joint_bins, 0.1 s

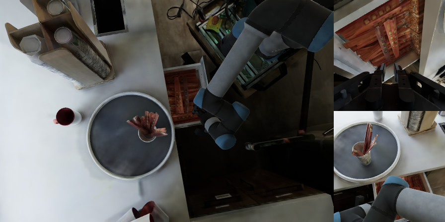R joints -157 -72 109 -101 -124 -5, 409 170 29, -11 -66 -74, 62 -63 47, 19. Camera 620 182 1095, -6 -8 -99, -81 59 0

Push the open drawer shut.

125 116 142 112 135 139 57
